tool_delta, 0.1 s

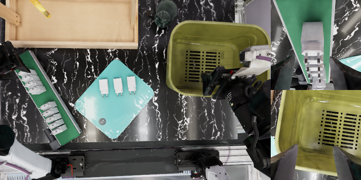R 253 459 55, -8 62 78, 99 0 10, 57. L -420 616 76, 1 100 -1, 89 0 45, 56. Camera 741, 4 100 1, 100 -4 0

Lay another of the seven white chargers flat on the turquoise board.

R500500500500500500499 L504501521501497500501
